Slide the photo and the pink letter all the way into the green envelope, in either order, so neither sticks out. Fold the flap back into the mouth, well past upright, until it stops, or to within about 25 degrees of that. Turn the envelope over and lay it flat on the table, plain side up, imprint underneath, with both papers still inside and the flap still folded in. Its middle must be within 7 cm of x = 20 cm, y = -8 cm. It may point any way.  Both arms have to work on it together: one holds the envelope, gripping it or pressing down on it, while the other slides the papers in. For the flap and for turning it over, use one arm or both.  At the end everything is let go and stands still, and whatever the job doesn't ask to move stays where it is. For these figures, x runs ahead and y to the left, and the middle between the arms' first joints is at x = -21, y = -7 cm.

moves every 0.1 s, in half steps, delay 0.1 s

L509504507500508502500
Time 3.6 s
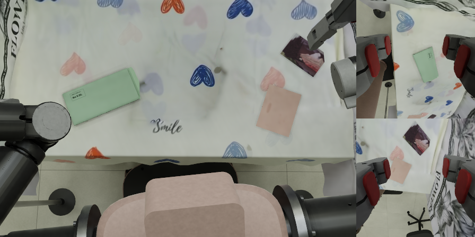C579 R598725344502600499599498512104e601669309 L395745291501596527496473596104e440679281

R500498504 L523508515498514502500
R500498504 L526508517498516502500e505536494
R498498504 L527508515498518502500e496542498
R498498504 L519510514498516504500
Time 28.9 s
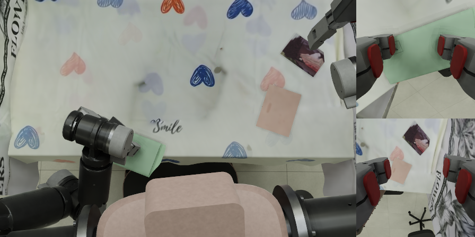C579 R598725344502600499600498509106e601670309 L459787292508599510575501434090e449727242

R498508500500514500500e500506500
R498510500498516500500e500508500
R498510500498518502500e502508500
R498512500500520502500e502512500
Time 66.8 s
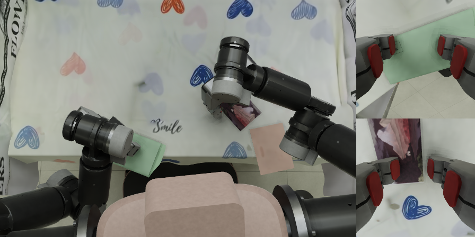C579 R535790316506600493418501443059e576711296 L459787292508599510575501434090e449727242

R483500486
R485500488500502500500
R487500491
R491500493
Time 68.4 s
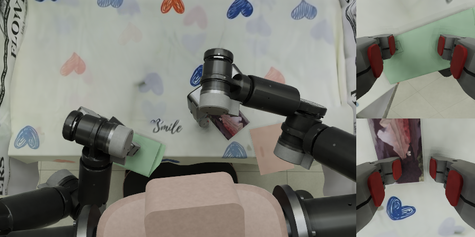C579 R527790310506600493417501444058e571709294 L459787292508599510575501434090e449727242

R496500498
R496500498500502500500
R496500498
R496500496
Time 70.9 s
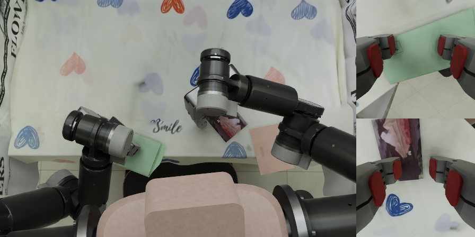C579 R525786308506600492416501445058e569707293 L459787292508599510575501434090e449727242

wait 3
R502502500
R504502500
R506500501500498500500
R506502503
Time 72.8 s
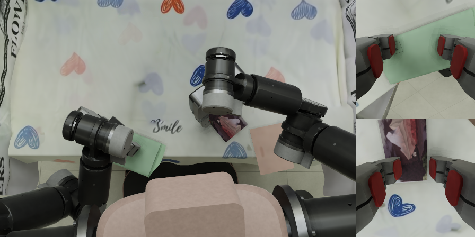C579 R528787310506600493419501442058e571709294 L459787292508599510575501434090e449727242

R504502500
R506502501500498500500
R506502501
R504500502
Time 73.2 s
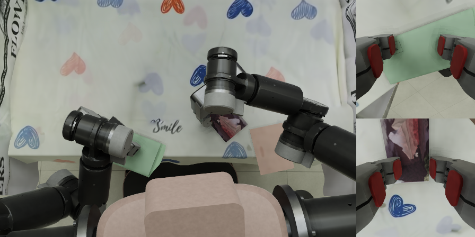C579 R529787310506600493419501441058e572709294 L459787292508599510575501434090e449727242

R504500502500498500500
R506502501
R506502501
R504502502500498500500
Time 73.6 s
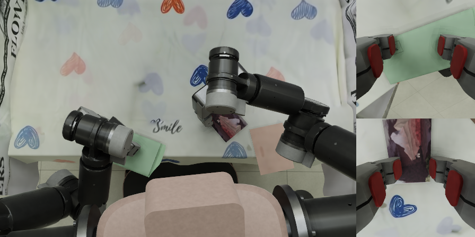C579 R530787310506600493420501441058e573709295 L459787292508599510575501434090e449727242

R504502502
R504502500
R506502501500498498500
R504500500
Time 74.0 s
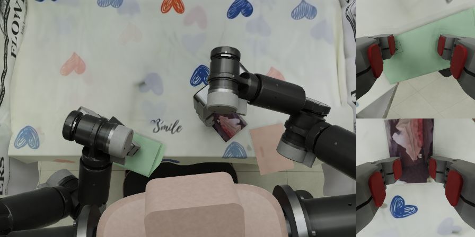C579 R531787310506600493421501439058e573710295 L459787292508599510575501434090e449727242

R504500502
R504502502500498500500
R504502500
R506502501
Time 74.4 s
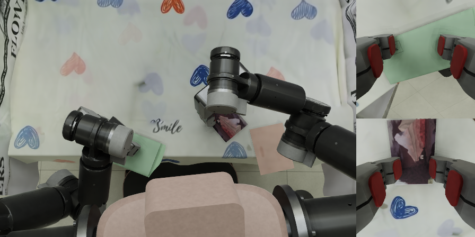C579 R532788311507600493421501439058e574710295 L459787292508599510575501434090e449727242

R506502503500498500500
R506502503
R504500500500498500500
R504500500
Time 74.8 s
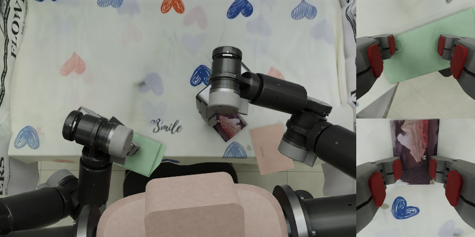C579 R533788311507600493422501437058e574710295 L459787292508599510575501434090e449727242

R502504500
R500506500
R502504500
hold
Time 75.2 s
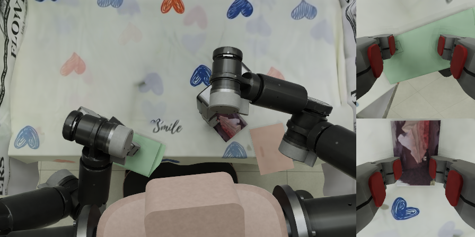C579 R533788311507599493422501437058e575711295 L459787292508599510575501434090e449727242

R500504500
R500506500
hold
hold
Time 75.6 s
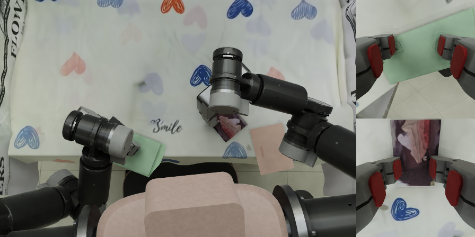C579 R533789311507600493422501437058e575711295 L459787292508599510575501434090e449727242

R500502500
R500502500
R502504500
hold
R500502500
R500500500
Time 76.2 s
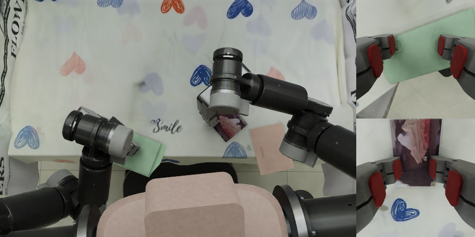C579 R533789311507600493423501437058e575711295 L459787292508599510575501434090e449727242

hold
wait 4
R497502488
R497502475500502500500
R497500472500504500500
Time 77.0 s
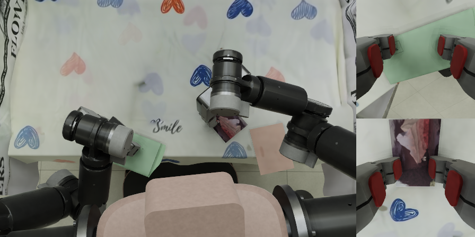C579 R532789309507600494422501438058e575712294 L458787292508599510575501434090e449727242

R497500472
R498502482
R498502484500502500500
R497500475500504500500
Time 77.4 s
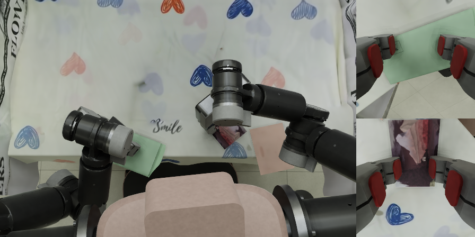C579 R532789304507600494421501439058e574715292 L458787292508599510575501434090e449727242

R497500472498504500500
R497502473
R496502481
R498500484500502500500e492512485
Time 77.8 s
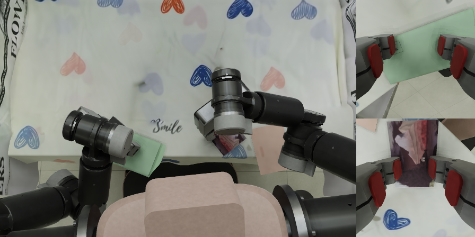C579 R531790299507600493419501441057e573717290 L458787292508599510575501434090e449727242

R498500480
R497500475498502500500
R498500480500504500500
R498500484
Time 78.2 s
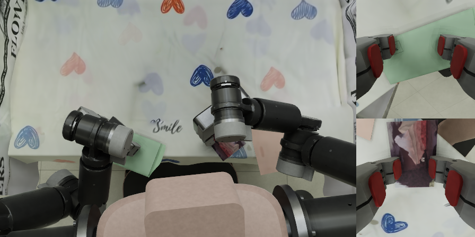C579 R531789295507600493418501443058e572719287 L458787292508599510575501434090e449727242

R498502486
R499502490
R499500490498502500500
R499500488
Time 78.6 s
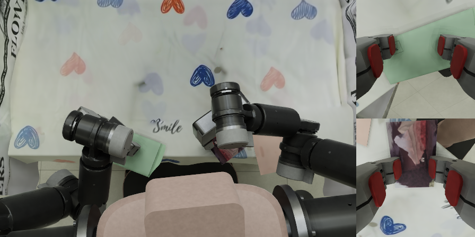C579 R531789292507599492417501444058e571720286 L458787292508599510575501434090e449727242

R499500490
R499500490
R499500492500502500500
R499502492
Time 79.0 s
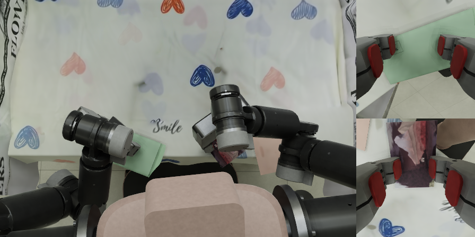C579 R530789290507599492417501445058e571721285 L458787292508599510575501434090e449727242

R499502492
R499500494
R499500494
R501500494
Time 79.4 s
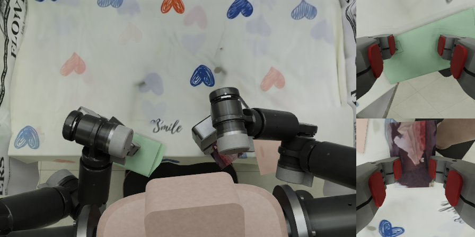C579 R530790289506599492416501445058e570721284 L458787292508599510575501434090e449727242

R500500496
R498500496
R499500494500502500500
R501500494
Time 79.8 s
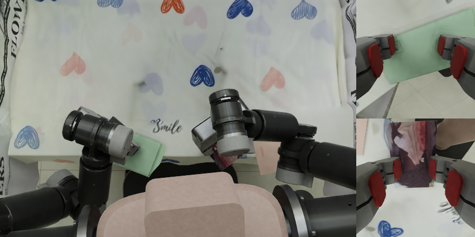C579 R530789288506599492416501445058e570722283 L458787292508599510575501434090e449727242

R500500496
R498502496
R498502496
R501500494
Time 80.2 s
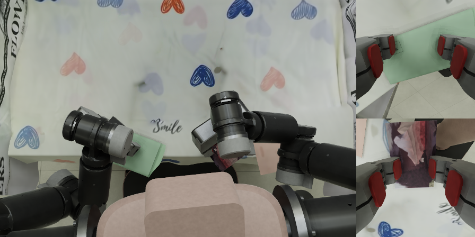C579 R530790287506599492416501446057e570722283 L458787292508599510575501434090e449727242

R501500494
hold
hold
hold
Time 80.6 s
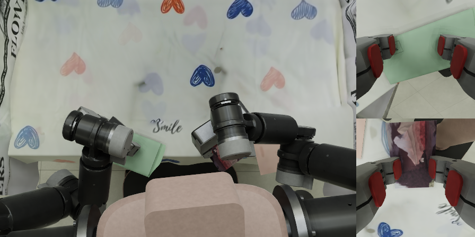C579 R530789286506599492416501446058e570722283 L458787292508599510575501434090e449727242

hold
hold
hold
R500498500
R500496502
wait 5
R500496500
R500490500
R513478508
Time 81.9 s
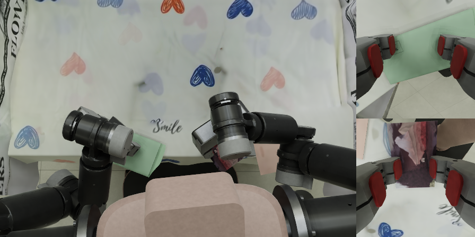C579 R531789286507599492416502446058e569721283 L458787292508599510575501434090e449727242

R524468517
R519456512491500495494
R512448503481500488494e487432545
R508444501481502488500e489418549
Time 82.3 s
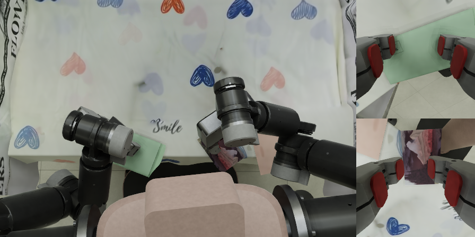C579 R535780288512598484417501445050e568715287 L458787292508599510575501434090e449727242

R507466507491502493500e499450530 Le500500498
R506468505489500493500
R506476503491500493500
R500492502
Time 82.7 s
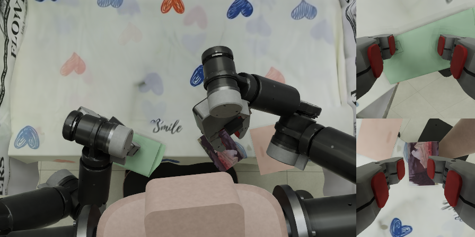C579 R537772289518595476416502446049e566704293 L458787292508599510575501434090e449727242

hold
hold
hold
hold
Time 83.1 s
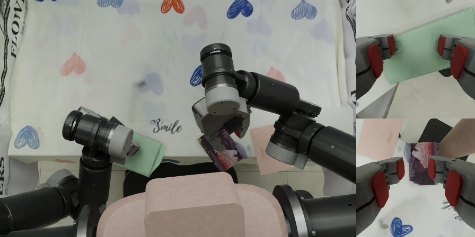C579 R537772289518595476416502446051e566704293 L458787292508599510575501434090e449727242

R495502493498502504500e502506498
R479504472491506509500e505516494
R458506447480512516500e505528489
R438504427471520523500e508542481
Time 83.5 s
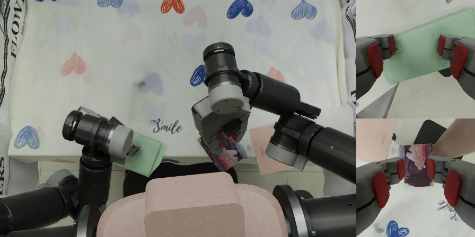C579 R532773283510594468414492450048e567708291 L458787292508599510575501434090e449727242

R423496413465528528500e511554471
R411482410458536534500e514562463
R405468415452544535500e515568451
R405456431446550532500e517568441
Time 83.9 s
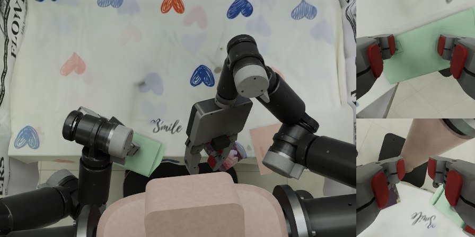C579 R512769264476578442410459483051e569720283 L458787292508599510575501434090e449727242

R413448454444556530500e518566432
R425450484443564526500e519564420
R442458514441568520500e518558411
R466474536442570512500e516548407
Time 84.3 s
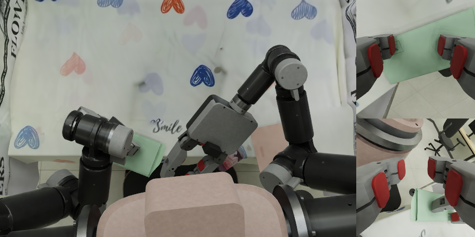C579 R495758260433542438427448544048e573733267 L458787292508599510575501434090e449727242

R490496551445572506500e515540403
R514518558447570502500e513528401
R536538556450564496500e512518409
R553552548455558491500e511510417
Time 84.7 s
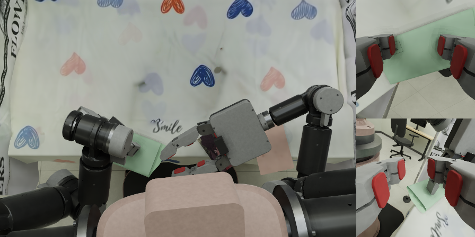C579 R497761272407521469465476590050e576739247 L458787292508599510575501434090e449727242

R562560537459552487500e508502424
R566560523465544486500e505498432
R559552513473536487500e504496446
R546540505481526490500e502494460
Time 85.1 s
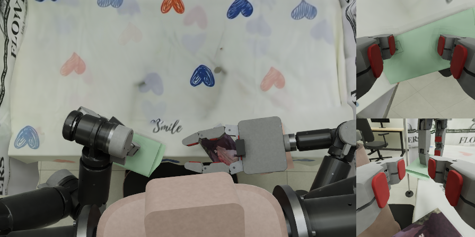C579 R510773278404527496497503600049e578740233 L458787292508599510575501434090e449727242

R528522501489514495500e502496478
R510508501496504498500e501500494
hold
hold
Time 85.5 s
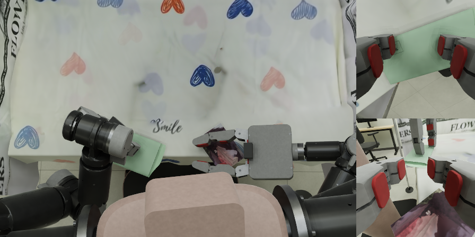C579 R513776278404529501503508600050e578739229 L458787292508599510575501434090e449727242

hold
hold
hold
hold
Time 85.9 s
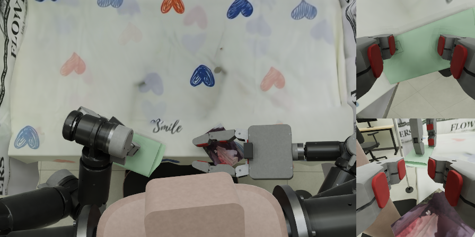C579 R513776278404529501503508600048e578739229 L458787292508599510575501434090e449727242

hold
R499500494498500502500e500500496
R496504477487502507500e503498488
R492506461475504511500e506498479
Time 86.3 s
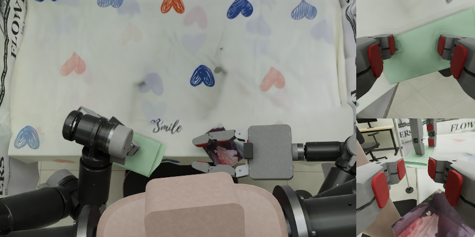C579 R513776277404527501504512599051e579739228 L458787292508599510575501434090e449727242

R490506447464506516500e511496471
R491504439455510523500e514494463
R495500439447516526500e515492457
R504496444441522528500e515488451
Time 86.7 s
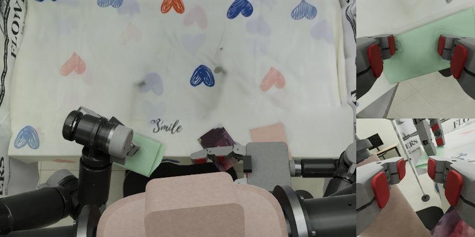C579 R511776264401511502507545589048e581738220 L458787292508599510575501433090e449727242

R513494455436530529500e516484449
R525498471434536529500e518482448
R542506485436542529500e520480450
R557516494439546525500e519478452
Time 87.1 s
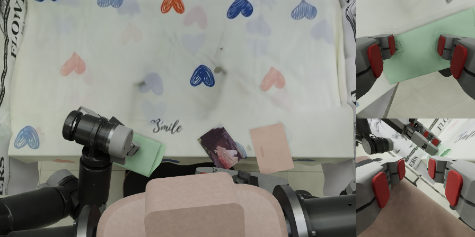C579 R517775258404494528511583554051e584734210 L458787292508599510575501433090e449727242

R572526502441550522500e515476453
R584534503446550518500e515476457
R591542500452548515500e514476463
R589542494461544510500e513478469
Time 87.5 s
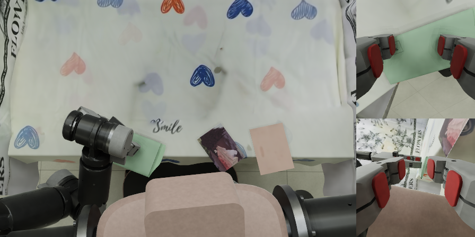C579 R534782260423501563510599511048e588729201 L458787292508599510575501433090e449727242

R580538491469536507500e509480475
R562530489477526504500e506486483
R537518492486516500500e501490490
R512506497496506500500e498496496
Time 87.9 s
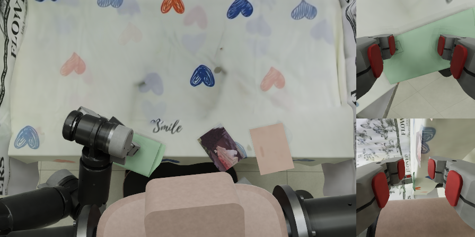C579 R548789258437512577507599491051e589726197 L458787292508599510575501433090e449727242

hold
hold
hold
hold
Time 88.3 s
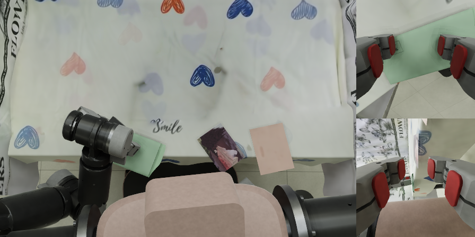C579 R548789258438512577507599490049e589726196 L458787292508599510575501433090e449727242

hold
hold
hold
hold
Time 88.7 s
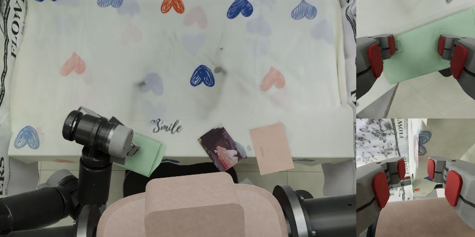C579 R548789258438512577507599490050e589726196 L458787292508599510575501433090e449727242

hold
hold
hold
hold
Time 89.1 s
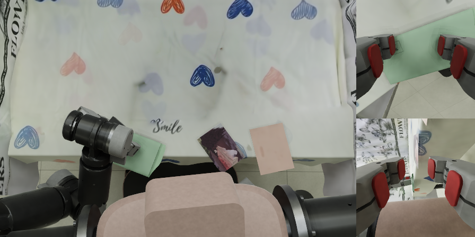C579 R548789258438512577507599491049e589726196 L458787292508599510575501433090e449727242

hold
hold
hold
Re515486477
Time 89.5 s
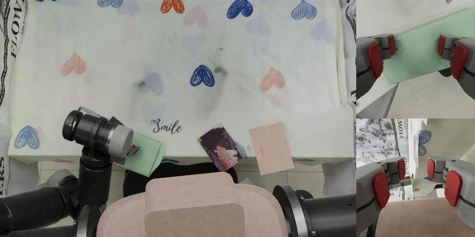C579 R548789258438512577507599491050e591725195 L458787292508599510575501433090e449727242

Re535474460
R497498494e547472459
Re555474462
R507508495e564472463
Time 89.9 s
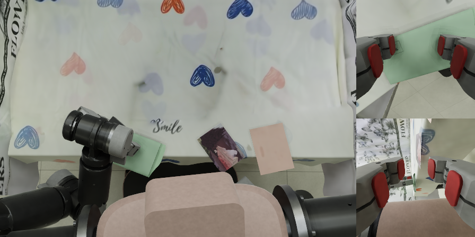C579 R547787259437509577505600493051e596722190 L458787292508599510575501433090e449727242

R513514491492502497500
R511512493492504499500
R506508499
R504506498
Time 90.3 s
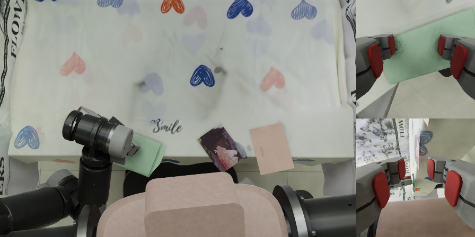C579 R548788258437511577507599491048e601720188 L458787292508599510575501433090e449727242

hold
R494496501
R496498502
hold
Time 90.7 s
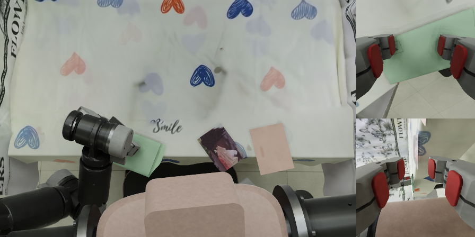C579 R548789258438512577506599490051e603720187 L458787292508599510575501433090e449727242

hold
hold
hold
hold
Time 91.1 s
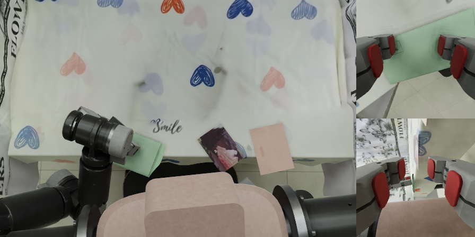C579 R548789258438512577506599490048e603720187 L458787292508599510575501433090e449727242

hold
hold
hold
hold
